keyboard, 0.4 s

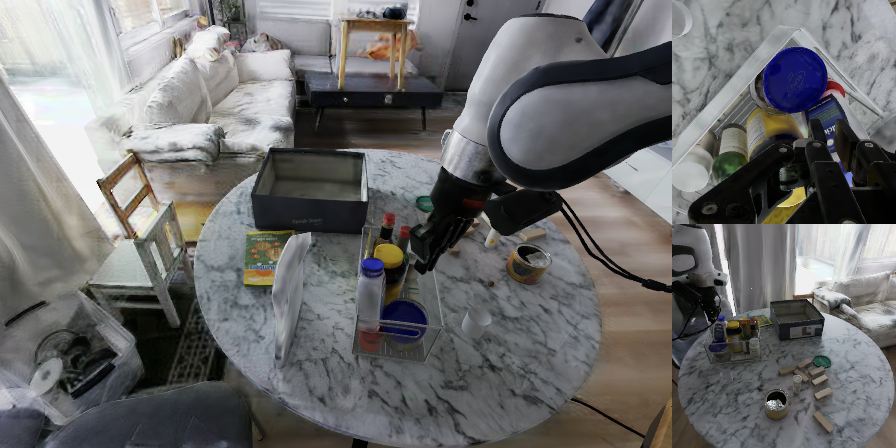R 165 377 365, -14 99 -7, -79 -16 -59, 12. Camera 600, 3 64 77, 100 -5 0

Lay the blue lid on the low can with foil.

-
